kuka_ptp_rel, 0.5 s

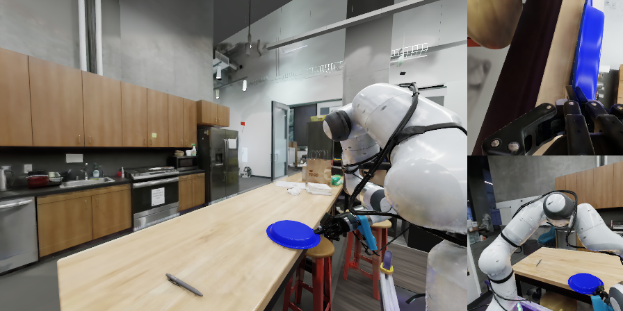R joints -52 47 -30 -113 72 82 -76, 275 -377 14, 72 59 -36, 29 22 93, 5. Camera 151 391 393, 61 -79 -6, -79 -62 2

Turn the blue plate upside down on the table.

PTP_REL {A1 0.04, A2 0.11, A3 0.00, A4 0.24, A5 -0.26, A6 -0.19, A7 0.25}
GRIP(0.5)
